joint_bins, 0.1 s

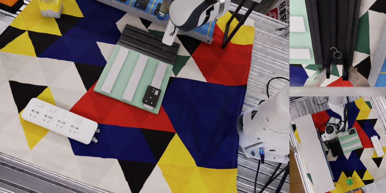R joints -21 14 -8 -147 9 161 6, 385 -228 55, 1 2 -100, 2 -100 -2, 15. Camera 399 423 743, -1 -49 -87, -94 -30 18

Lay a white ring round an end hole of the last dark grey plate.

137 124 129 121 126 130 140 32
